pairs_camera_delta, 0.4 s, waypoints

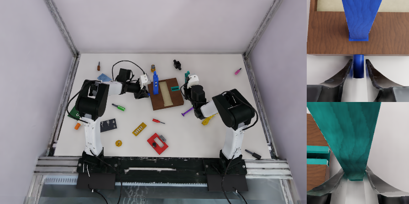R 202 -78 1124, -15 -65 75, 97 -25 -2, 24. L -35 -49 1126, 86 10 51, 21 83 -51, 16. Camera 990, -1 -49 -87

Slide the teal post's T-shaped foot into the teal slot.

R: position x=-13 y=-25 z=-7 rotation rx=+5.6 ry=-0.8 rz=+1.1 grip=-24 | L: position x=+4 y=-3 z=-2 rotation rx=+1.1 ry=+0.9 rz=+0.6 grip=-16
